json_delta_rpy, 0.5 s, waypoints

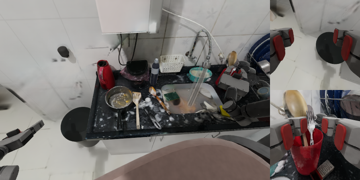R 402 -947 154, 50 -85 -15, -86 -51 0, 40. L 614 425 18, 74 3 -68, 3 -100 0, 106. Base. Head -24 52. Camera 71 -30 766, 57 -25 -78, -41 -91 0

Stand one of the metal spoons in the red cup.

{"right": {"position": {"x": -10.4, "y": 26.6, "z": 11.4}, "rotation": {"roll": 0.1, "pitch": -0.8, "yaw": 0.2}, "grip": 0.42}, "left": {"position": {"x": -0.2, "y": 0.8, "z": -0.1}, "rotation": {"roll": -0.1, "pitch": 0.3, "yaw": 0.2}}, "head": {"pan": 0.1, "tilt": -0.1}}
